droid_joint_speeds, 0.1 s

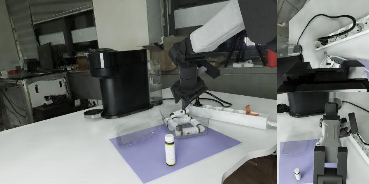R joints -11 147 127 -36 19 77, 608 -139 75, 45 -43 -78, -87 -4 -48, 38. Camera 71 313 294, 87 -45 -22, -47 -88 -9

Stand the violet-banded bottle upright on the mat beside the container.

[0.01, 0.06, 0.04, -0.04, 0.04, 0.01, 0.49]
